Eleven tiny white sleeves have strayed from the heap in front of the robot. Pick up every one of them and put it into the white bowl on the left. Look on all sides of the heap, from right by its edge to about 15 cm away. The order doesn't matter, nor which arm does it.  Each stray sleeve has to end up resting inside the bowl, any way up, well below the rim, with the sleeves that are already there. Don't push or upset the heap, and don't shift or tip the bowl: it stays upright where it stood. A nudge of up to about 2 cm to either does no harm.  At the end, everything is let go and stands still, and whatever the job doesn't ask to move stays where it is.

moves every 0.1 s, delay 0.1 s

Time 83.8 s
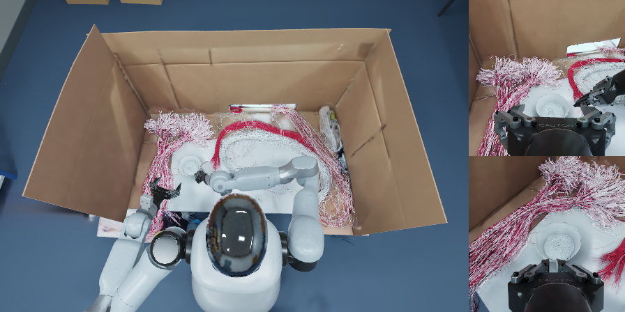C569 R445819353452579537577517562014e572746330 L422792339525557579595501469101e393722194

hold
hold
hold
hold
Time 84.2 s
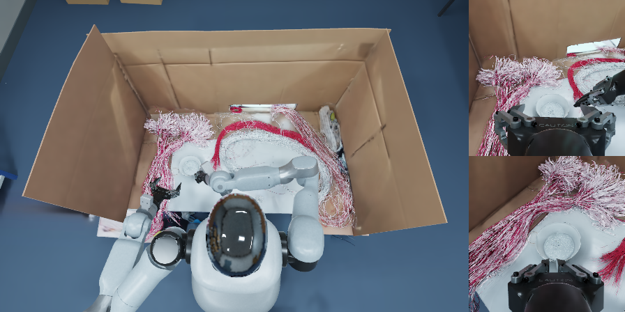C569 R445819353452579538577517562014e572746330 L422792339525557579595501469101e393722194

done
